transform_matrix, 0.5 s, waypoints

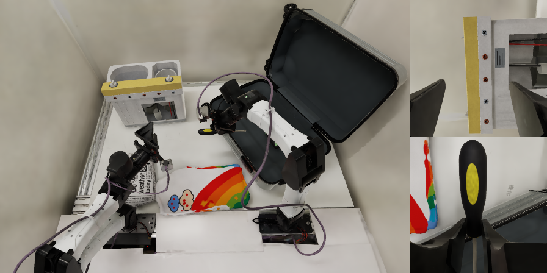R 324 -53 191, 8 56 -83, 98 10 16, 19. L 284 197 247, 83 -55 -1, 0 1 -100, 76. Camera -174 -17 949, 53 2 -85, 1 -100 -2
right matrix: -0.174 0.981 0.082 0.324 0.824 0.099 0.558 -0.053 0.539 0.165 -0.826 0.191; gripper: 0.019
left matrix: -0.554 -0.005 0.833 0.284 -0.832 0.012 -0.554 0.197 -0.008 -1.000 -0.011 0.247; gripper: 0.076

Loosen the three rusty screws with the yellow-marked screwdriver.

right matrix: -0.524 0.846 -0.099 0.306 0.655 0.474 0.589 0.016 0.545 0.244 -0.802 0.200; gripper: 0.000
left matrix: -0.706 0.076 0.704 0.242 -0.675 0.228 -0.702 0.156 -0.214 -0.971 -0.110 0.228; gripper: 0.075
